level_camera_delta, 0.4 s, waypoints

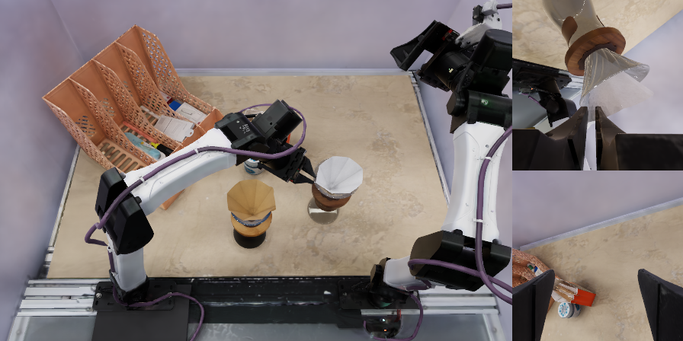R 338 560 585, -17 27 95, 87 49 2, 90. L 122 736 391, 53 84 13, 51 -43 75, 10. Camera 966, 0 88 48, 100 0 0

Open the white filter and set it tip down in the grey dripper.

R500500500500500500501 L501502501499500499499
